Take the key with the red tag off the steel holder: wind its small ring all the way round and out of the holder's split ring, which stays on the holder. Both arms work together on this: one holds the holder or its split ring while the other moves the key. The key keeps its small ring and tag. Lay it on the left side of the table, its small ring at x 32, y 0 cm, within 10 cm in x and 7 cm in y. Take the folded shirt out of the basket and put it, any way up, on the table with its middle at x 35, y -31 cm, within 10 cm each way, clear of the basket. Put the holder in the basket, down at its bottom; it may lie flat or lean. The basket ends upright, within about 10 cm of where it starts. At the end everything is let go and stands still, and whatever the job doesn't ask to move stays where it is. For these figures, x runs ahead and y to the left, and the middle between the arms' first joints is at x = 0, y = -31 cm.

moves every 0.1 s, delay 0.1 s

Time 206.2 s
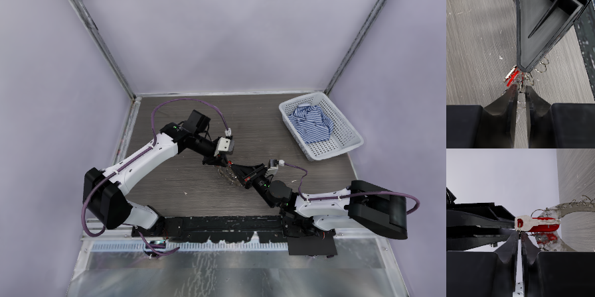C559 R503667333442502582496600495005 L499667333580557480477499403010

hold
hold
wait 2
L500499500500500500489
L500499500500500500489
L500499500500500500495
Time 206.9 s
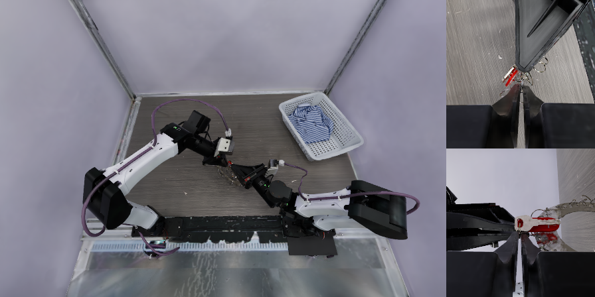C559 R503667333442502582496600495005 L499668333580557480477498403004

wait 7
L499499501500503500498
L499499502500506500498
L499498503500509500498
L499498504500510500498
L499499504500511499498
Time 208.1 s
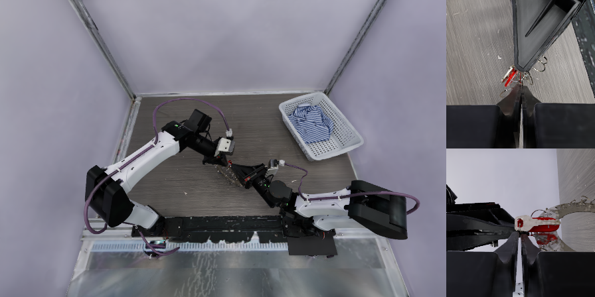C559 R503667333443502582496600495005 L499668333578558477473499404002

L499499503499512499499
L499499504499512498499
L499498504498512498499
R498500499 L498498503499509497499
R498500499 L498498503499506497499
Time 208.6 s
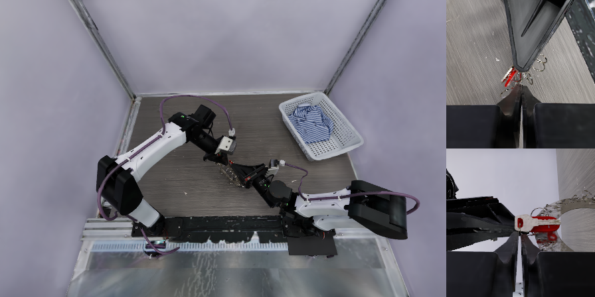C559 R504667333444502583496600495005 L500668334574559467461498408002

R498500499 L498498503499503497499
L498498503499502498499
L499498504
L499498504
L499498504
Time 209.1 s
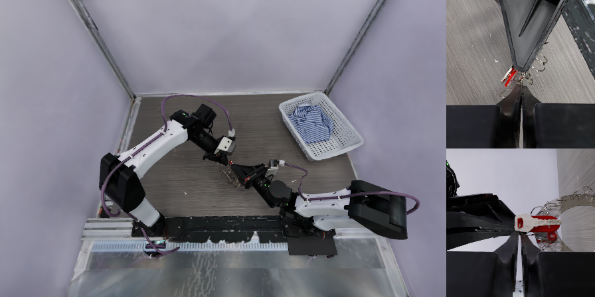C559 R503667333443502582496600495005 L500668333573559464457498410002

L499498504
L499498503
L500498503
L500499504
L500499504
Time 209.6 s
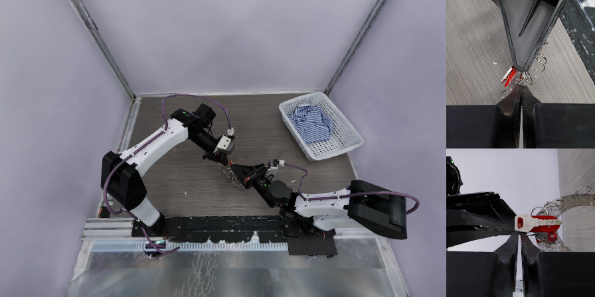C559 R503666333443501582496600496005 L500668333573557462456497410002

L500499504
L500500503
L500500503
L500500503
L500500503
L500500503
L500500503
L500500503
L500500502
L500500502
L500500502
hold
hold
L500500501
L501500501
L501501500
hold
R500502499500500499514
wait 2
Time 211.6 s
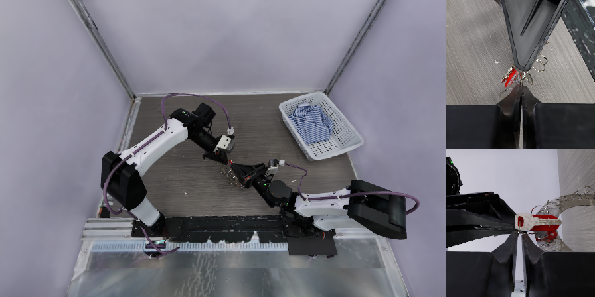C559 R503667333443502582496600495012 L499668335574558465458499409002

R501499500501501500490 L503498489497502499499
R501497501501501501490 L502498484495503499499
R502497501501501501493 L502498483494503500499
R502497502 L502498484494503500499
R502497502 L501498485495502500499
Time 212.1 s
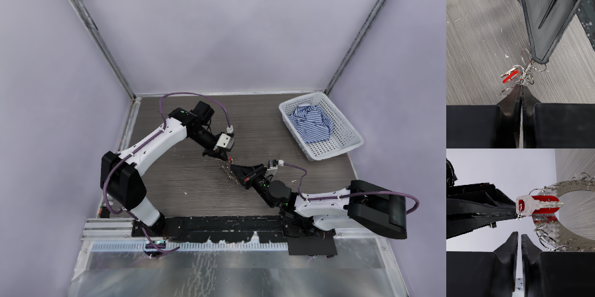C559 R503667333442503581497600495005 L499668338574559468459502409002

R502497502 L500498489495501499499
R502497501 L500498493497501499499
R501497501 L500499495
R501498501 L499500497
hold
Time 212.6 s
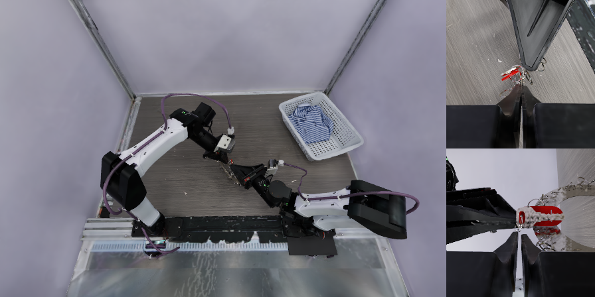C559 R503667333442502581496600495005 L500667335574558465457499410002

hold
hold
hold
hold
hold
